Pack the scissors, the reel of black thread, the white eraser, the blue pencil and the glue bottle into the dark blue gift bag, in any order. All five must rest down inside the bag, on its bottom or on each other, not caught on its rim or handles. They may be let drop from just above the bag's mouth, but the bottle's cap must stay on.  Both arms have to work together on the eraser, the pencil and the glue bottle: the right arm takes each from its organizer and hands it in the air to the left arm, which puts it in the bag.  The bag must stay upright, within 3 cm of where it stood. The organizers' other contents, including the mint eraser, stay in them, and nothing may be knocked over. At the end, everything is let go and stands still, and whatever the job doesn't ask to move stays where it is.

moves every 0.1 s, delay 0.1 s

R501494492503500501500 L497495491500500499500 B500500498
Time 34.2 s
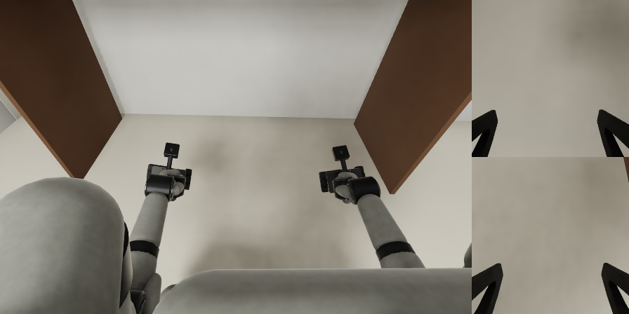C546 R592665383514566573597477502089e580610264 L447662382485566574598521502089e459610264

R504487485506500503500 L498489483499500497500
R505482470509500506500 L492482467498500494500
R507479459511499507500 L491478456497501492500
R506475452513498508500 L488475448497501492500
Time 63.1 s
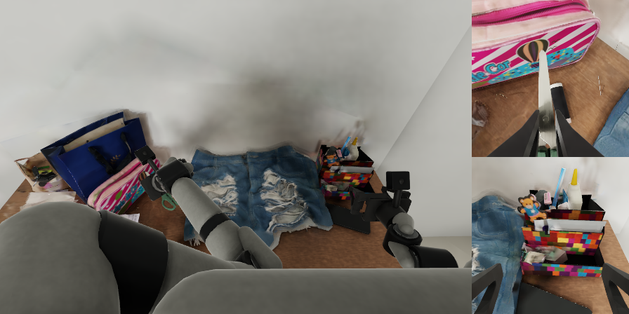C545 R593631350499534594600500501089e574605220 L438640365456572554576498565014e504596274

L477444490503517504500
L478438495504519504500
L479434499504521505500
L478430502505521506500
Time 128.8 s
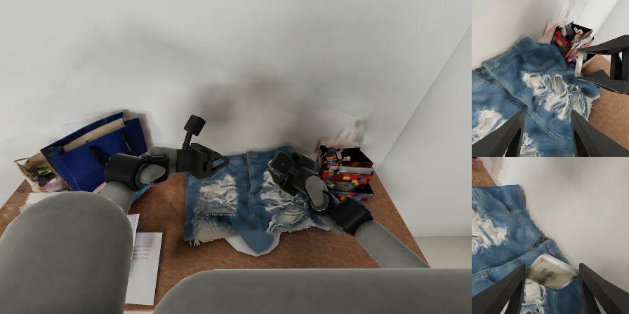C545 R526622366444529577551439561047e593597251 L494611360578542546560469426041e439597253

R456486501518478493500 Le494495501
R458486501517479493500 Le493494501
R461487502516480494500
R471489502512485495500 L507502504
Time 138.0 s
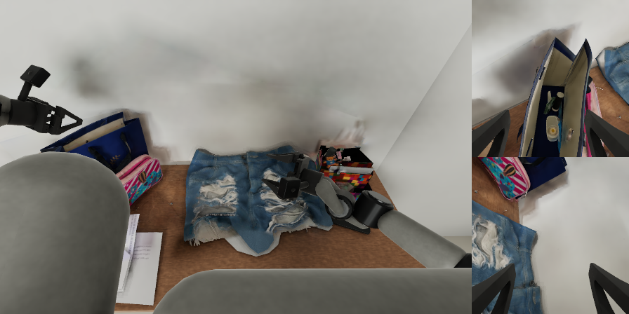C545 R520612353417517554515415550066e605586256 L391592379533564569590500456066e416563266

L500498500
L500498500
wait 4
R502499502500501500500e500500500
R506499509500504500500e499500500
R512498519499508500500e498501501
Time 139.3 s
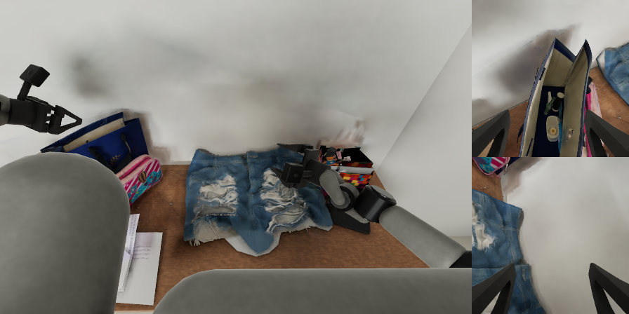C545 R532611367432519570526417548066e604587257 L391592379533564569590501456066e416563266

R545498542493522502500e492505506
R552499541492524503500e492505507
R557499538491525504500e492505507
R561501534489526505500e491505508
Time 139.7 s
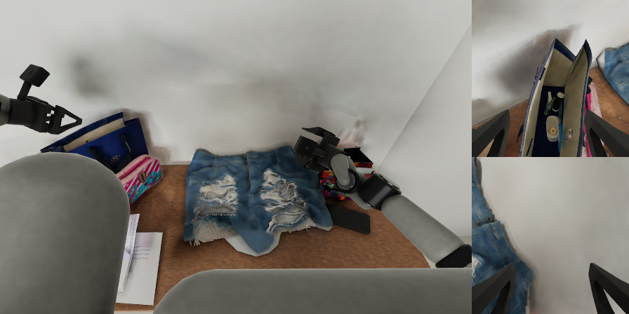C545 R554611384458526587546423545066e601590258 L391592379533564569590501456066e416563266

R562505527488526507500e490505508
R562508519487526509500e490505508
R560512510485526510500e490505508
R556515502485525511500e490505508
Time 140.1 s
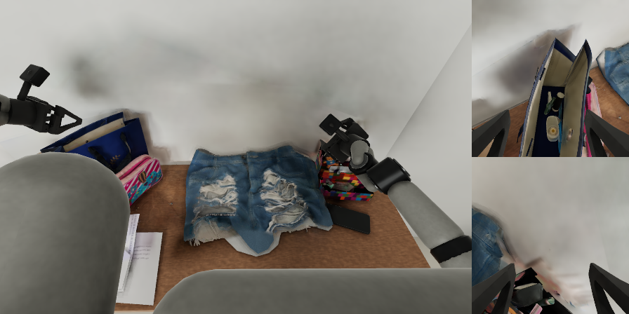C545 R577614391487538591567435537066e598592261 L391592379533564569590501456066e416563266

R551517495485523512500e489504508
R545521489484522514500e489504508
R536522484483521515500e489503509
R528521480484519515500e490503509
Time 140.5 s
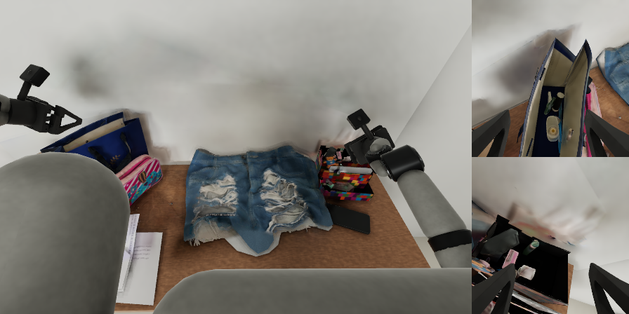C545 R601624386511561579588458520066e594594263 L391592379533564569590501456066e416563266

R520520477485517516500e490503507
R514520475485515516500e490502507
R506519476486513516500e491502507
R501515477488511515500e492501506
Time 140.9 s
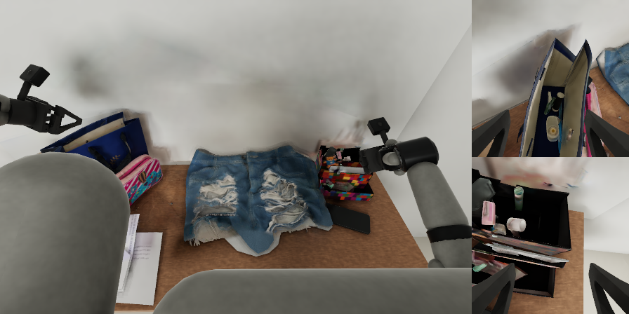C545 R609631377513576563597478507066e591595265 L391592379533564569590501456066e416563266

R498512479490509513500e493501505
R495510482491507511500e493501505
R493508486492506510500e494500505
R493505491495504508500e495500505
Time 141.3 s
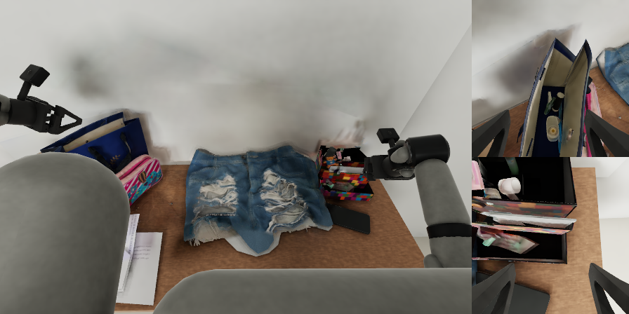C545 R609637367506587548600496495066e589596267 L391592379533564569590501456066e416563266

R496501496497502505500e497499503
R497500498499501503500e498499502
R498499501
R498499501
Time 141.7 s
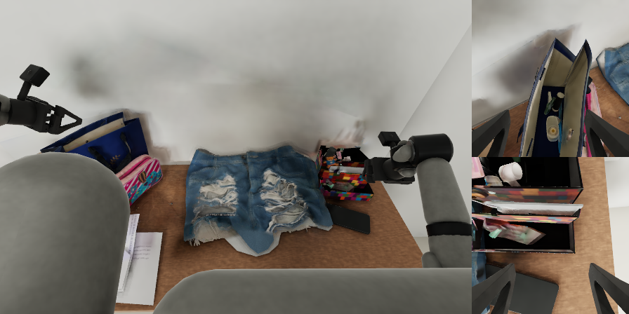C545 R608637365504588547600499493066e588596267 L391592379533564569590501456066e416563266

R497500501
R497500501
hold
hold
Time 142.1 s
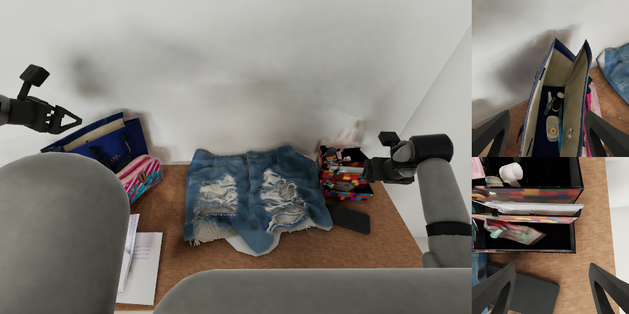C545 R608638365504588547600500493066e588596267 L391592379533564569590501456066e416563266

hold
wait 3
R501505503498501500460
R503511507496501500460
R504514510496500499460
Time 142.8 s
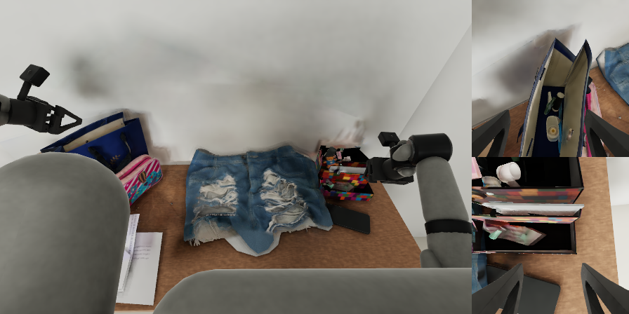C545 R608639366503590544600501492042e587595269 L391592379533564569590501456066e416563266

R506513512496500499468
R507513511496501499484
R506511512496501499500
R504513512497500499500
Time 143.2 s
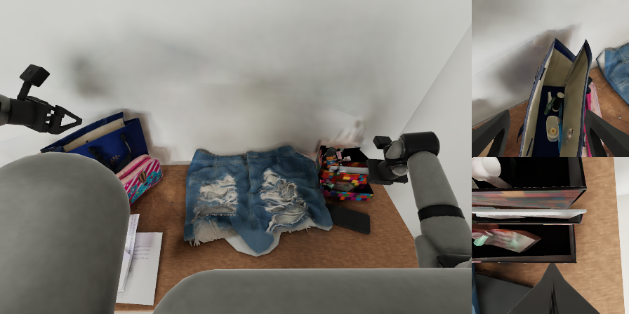C545 R610648370503593537600501490000e587591277 L391592379533564569590501456066e416563266

R504513511497500499500
R504515508
R503515508499500499500
R501516506
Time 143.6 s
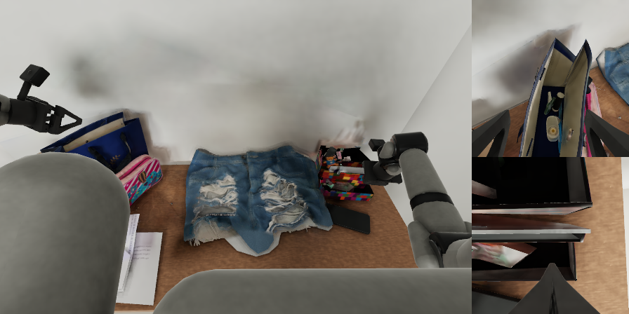C545 R612655373504594533599500490000e586587283 L391592379533564569590501456066e416563266

R501516504
R499514504
R498513502
R496510503
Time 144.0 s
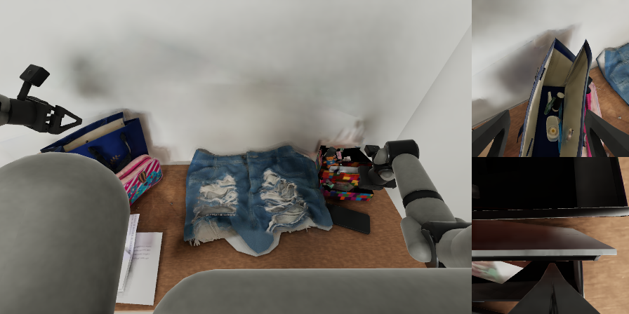C545 R611662374503594533599501490000e584586286 L391592379533564569590501456066e416563266

R497508503
R500503502
R502499501
R504497501
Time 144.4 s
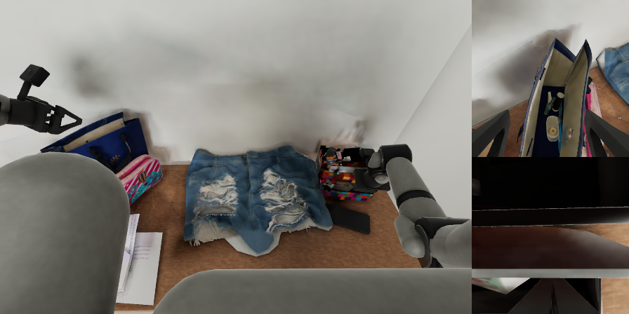C545 R609664374502594533599501490000e582585287 L391592379533564569590501456066e416563266

R504498501
R504498500
R504497501
R503498500
R502499500
hold
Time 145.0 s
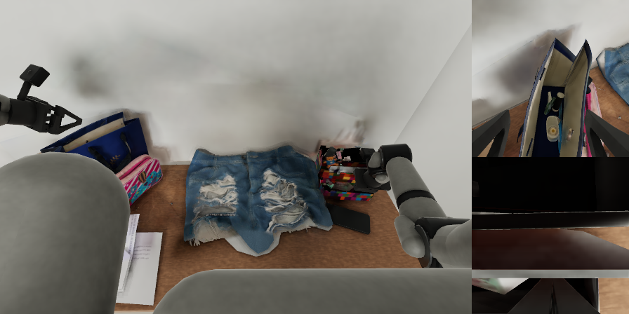C545 R609664374503594533600500490000e582585287 L391592379533564569590501456066e416563266

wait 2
R497499501
R494499502
R492499502
R490499502
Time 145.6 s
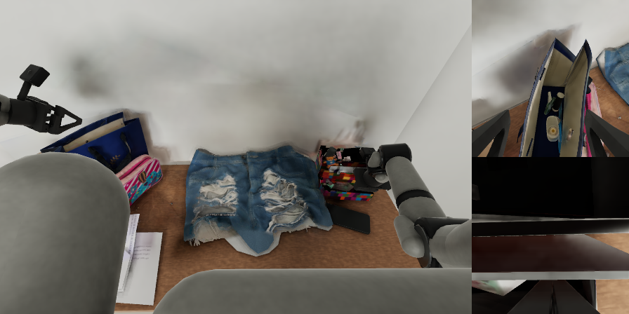C545 R609663375504594534599499490000e582586287 L391592379533564569590501456066e416563266

R490499502
R490501500
R489501500
R489502500
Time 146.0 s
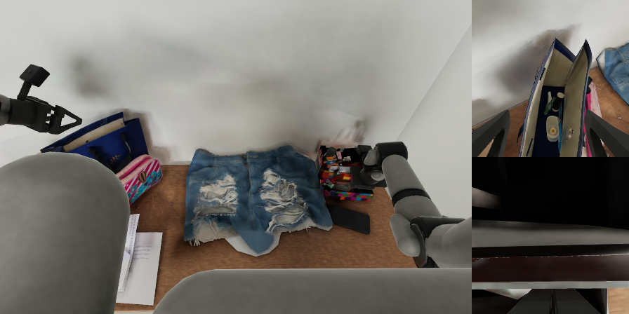C545 R606662377505594535599499490000e580586288 L391592379533564569590501456066e416563266

R492503499
R495502498
R497501497
R498502497
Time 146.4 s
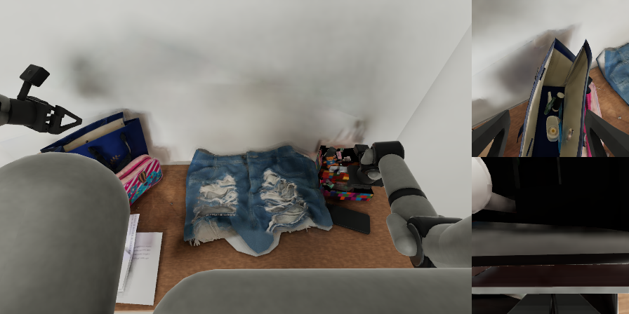C545 R605663377504594535600499490000e580586288 L391592379533564569590501456066e416563266

R498502497
R498502497
R498502498
R498502498
R498501499
hold
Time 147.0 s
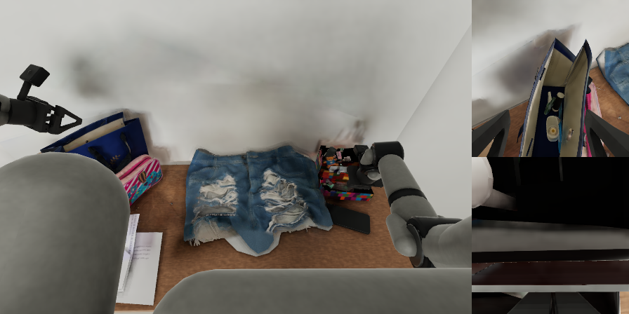C545 R605663377504594534600499490000e579586288 L391592379533564569590501456066e416563266

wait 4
R497499500
R495499500
R494499500
R493498502
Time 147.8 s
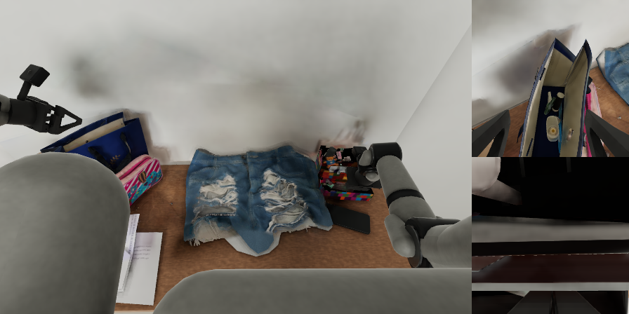C545 R603664376504594533600499490000e579587288 L391592379533564569590501456066e416563266

R496498502
R498498502
R500497501
R500497501
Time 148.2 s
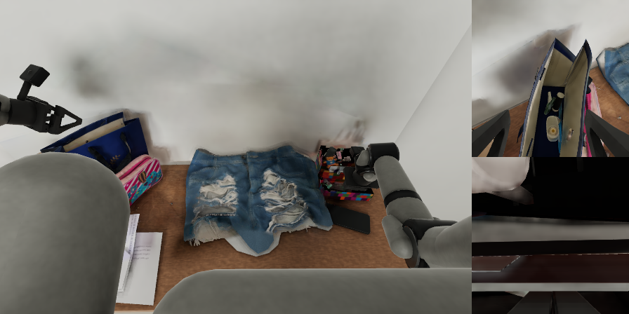C545 R602664376504594533600500490000e578587287 L391592379533564569590501456066e416563266

R500497501
R500497502
R500497502
R501498501
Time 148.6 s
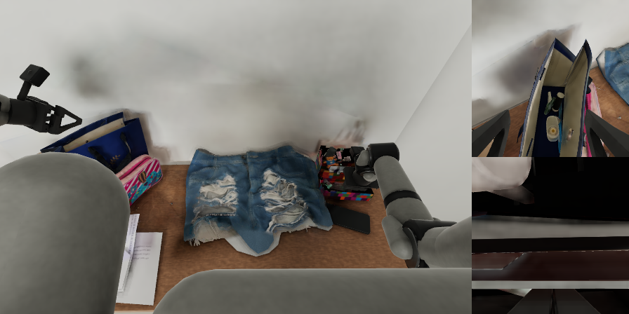C545 R602664376504594534600499490000e578587287 L391592379533564569590501456066e416563266

R501498501
R501498501
R501498501
R500498501
R500498501
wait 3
R504493499
R507486499
R506476497502500500500
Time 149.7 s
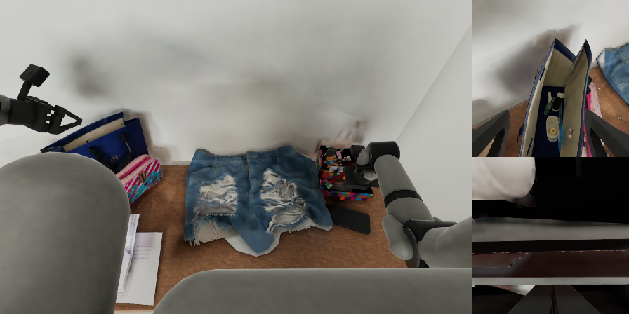C545 R602662376504594534600499490000e579588287 L391592379533564569590501456066e416563266

R504471493503500500500
R502476491503500501500
R502482491502500501500
R502492493
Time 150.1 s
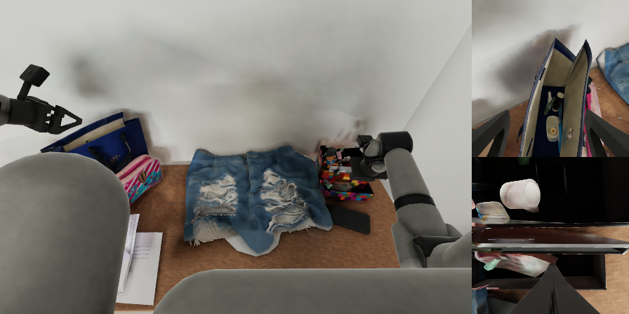C545 R603649375504592539600499491000e581591282 L391592379533564569590501456066e416563266

R501499497
R500502497
R500501498
R500501498
R500502498
R501501498
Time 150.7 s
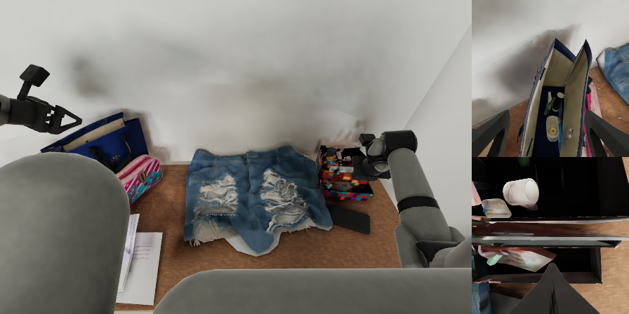C545 R603649375504592539600499491000e582592280 L391592379533564569590501456066e416563266

R501500498
R501500498
hold
hold
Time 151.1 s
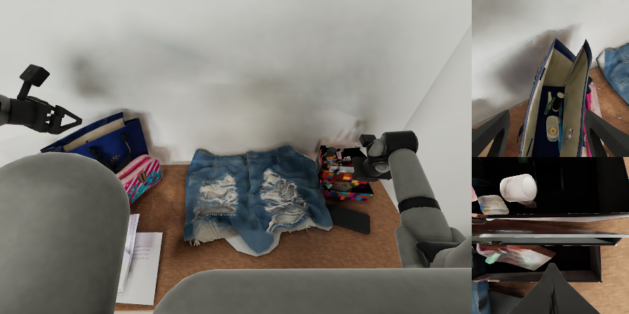C545 R603649374504592539600500491000e582592280 L391592379533564569590501456066e416563266

hold
R496491493502499499540
R492483486505498499540
R489477478508498499540
R489476472508498499538
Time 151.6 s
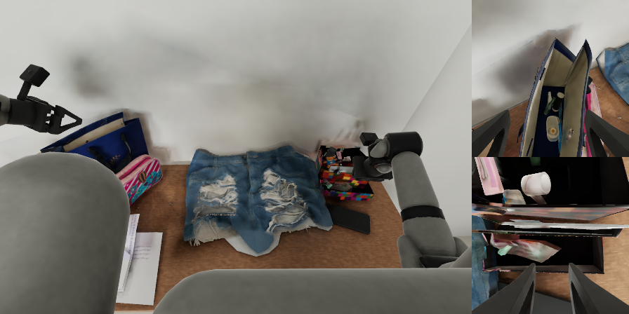C545 R599642370502589546600501493043e582596272 L391592379533564569590501456066e416563266

R490480475506499499524
R491483480505499499511
R496490489503500499500
R499497496
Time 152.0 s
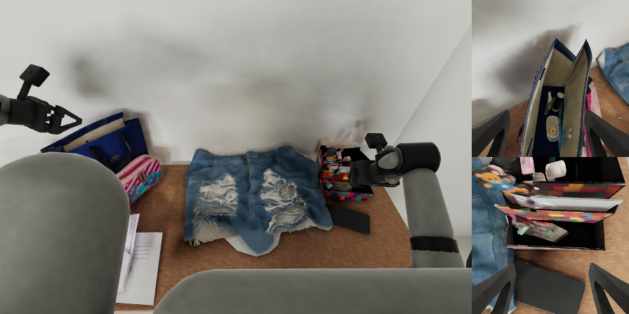C545 R595635363502585553600501496067e581601262 L391592379533564569590501456066e416563266

hold
hold
hold
hold
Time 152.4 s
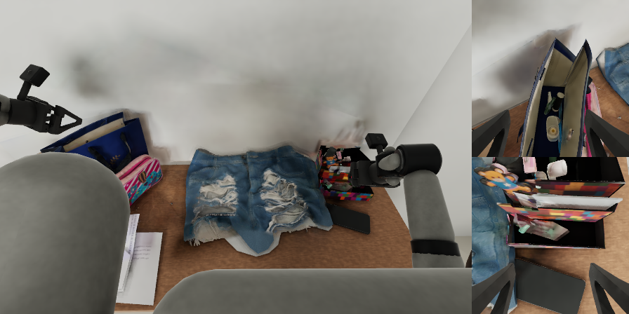C545 R596635362502585552600500495067e581602261 L391592379533564569590501456066e416563266

hold
hold
hold
hold
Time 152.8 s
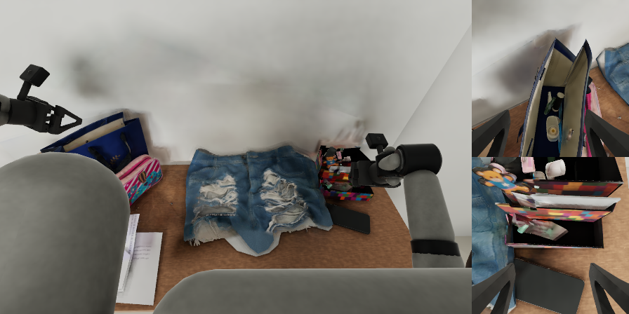C545 R596635362503585552600500495067e581602261 L391592379533564569590501456066e416563266

hold
hold
hold
hold
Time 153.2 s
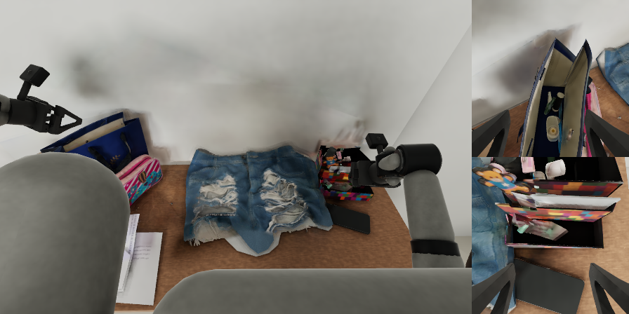C545 R596635362503585552600500495067e581602261 L391592379533564569590501456066e416563266

hold
hold
hold
hold
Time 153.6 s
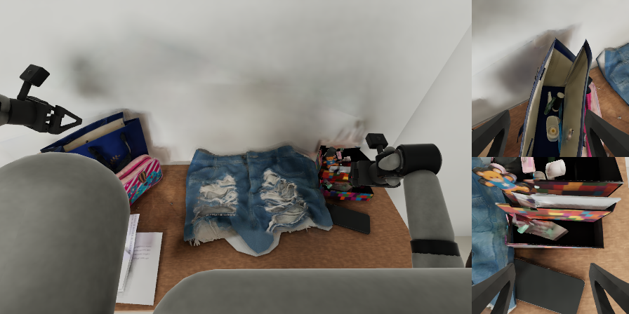C545 R596635362503585552600500495067e581602261 L391592379533564569590501456066e416563266

done
